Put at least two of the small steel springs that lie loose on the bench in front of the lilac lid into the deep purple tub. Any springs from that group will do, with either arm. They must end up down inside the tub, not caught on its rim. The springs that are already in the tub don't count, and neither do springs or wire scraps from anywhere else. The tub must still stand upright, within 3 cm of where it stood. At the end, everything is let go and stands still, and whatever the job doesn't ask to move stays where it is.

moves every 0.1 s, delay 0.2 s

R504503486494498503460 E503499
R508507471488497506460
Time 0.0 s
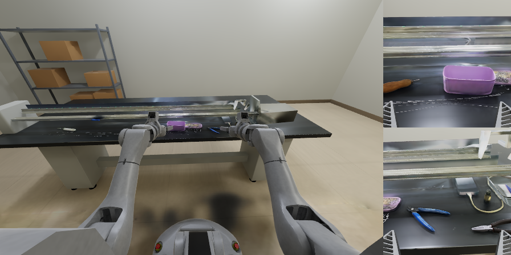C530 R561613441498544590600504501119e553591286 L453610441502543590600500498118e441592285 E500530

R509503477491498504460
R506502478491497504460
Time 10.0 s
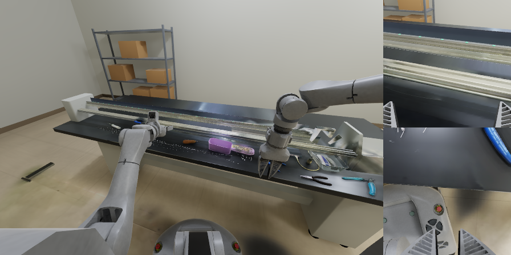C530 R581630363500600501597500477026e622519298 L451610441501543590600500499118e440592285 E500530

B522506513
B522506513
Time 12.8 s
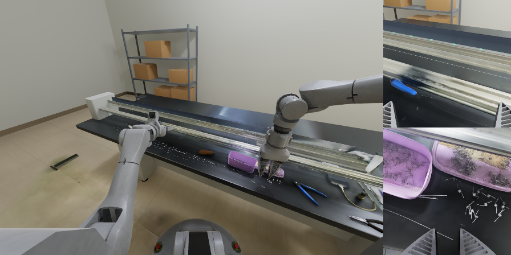C531 R584632362500600501597500477023e624521297 L453612439501543590600500499118e441594283 E500530

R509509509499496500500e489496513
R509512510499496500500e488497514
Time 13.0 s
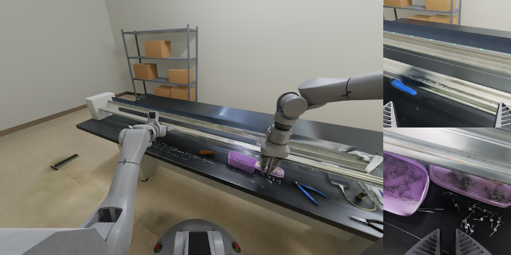C531 R587632366500600500598500480015e622521300 L453612439501543590600500499118e441594283 E500530

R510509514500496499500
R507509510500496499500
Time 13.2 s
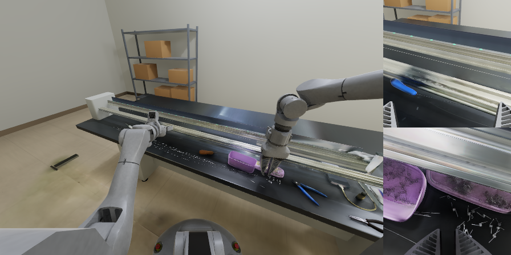C531 R588635368500600500598500482015e620521302 L453612439501543590600500499118e441594283 E500530

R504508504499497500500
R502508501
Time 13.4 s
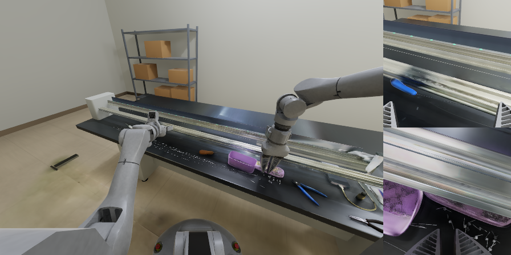C531 R590636371500600500599500484015e618521304 L453612439501543590600500499118e441594283 E500530

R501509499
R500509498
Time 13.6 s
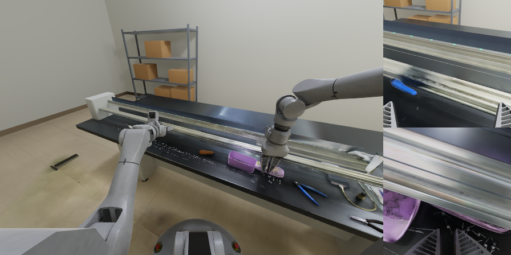C531 R591637372500600500599500486015e617522305 L453612439501543590600500499118e441594283 E500530

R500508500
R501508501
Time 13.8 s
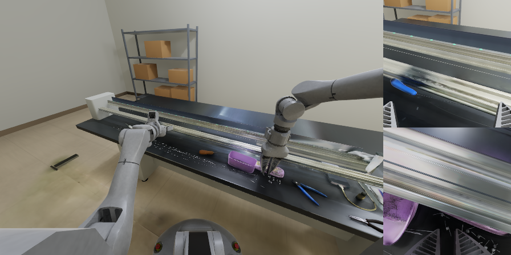C531 R591639372500600500599500486015e616523306 L453612439501543590600500499118e441594283 E500530

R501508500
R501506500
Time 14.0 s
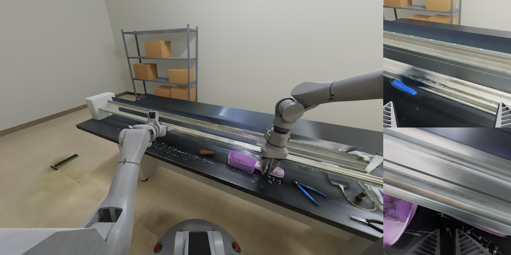C531 R591640372500600499599500486015e616523306 L453612439501543590600500499118e441594283 E500530

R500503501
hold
